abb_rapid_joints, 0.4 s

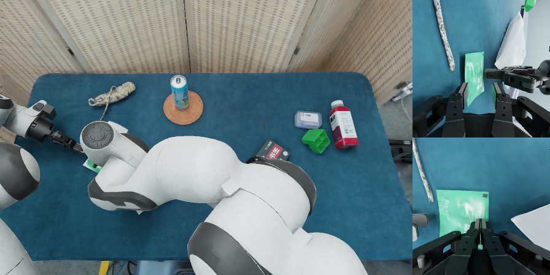R joints 31 50 23 -94 -23 156 39, 453 348 28, 10 29 -95, -33 -89 -31, 1. L joints 27 57 13 -77 -39 74 25, 489 444 51, -30 -83 -47, -16 -44 88, 35. Camera 199 -2 858, 39 1 -92, 3 -100 0
T_ROB_R: MoveAbsJ [31.0,50.1,22.8,-93.6,-23.1,156.1,39.0], vmax, fine, tool0;
T_ROB_R: g_MoveTo 1.3;
T_ROB_L: MoveAbsJ [26.7,57.1,13.3,-76.5,-38.8,73.8,25.3], vmax, fine, tool0;
T_ROB_L: g_MoveTo 35.2;

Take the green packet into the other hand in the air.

T_ROB_R: MoveAbsJ [31.6,51.6,21.9,-93.2,-23.7,157.5,39.3], vmax, fine, tool0;
T_ROB_R: g_MoveTo 0.0;
T_ROB_L: g_MoveTo 35.0;
